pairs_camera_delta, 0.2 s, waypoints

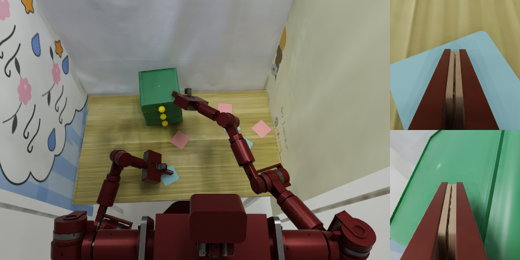R -90 -162 1244, -73 -43 54, 61 -4 79, 0. L -121 206 1318, 74 34 59, 2 85 -52, 0. Camera 1313, 1 -40 -92

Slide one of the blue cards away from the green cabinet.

R: position x=+0 y=+0 z=+0 rotation rx=+0.1 ry=+0.1 rz=+0.0 | L: position x=-58 y=+46 z=-19 rotation rx=-1.9 ry=+1.8 rz=+1.4
